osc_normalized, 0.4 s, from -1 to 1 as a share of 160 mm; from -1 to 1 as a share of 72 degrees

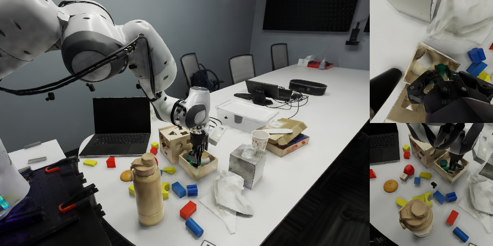R 647 -111 57, -2 0 -100, -91 -41 1, 28. Camera 124 -655 630, 57 69 -44, 76 -64 -1

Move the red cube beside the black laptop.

[-0.003, 0.001, 0.000, 0.002, 0.004, 0.004, 0.01]
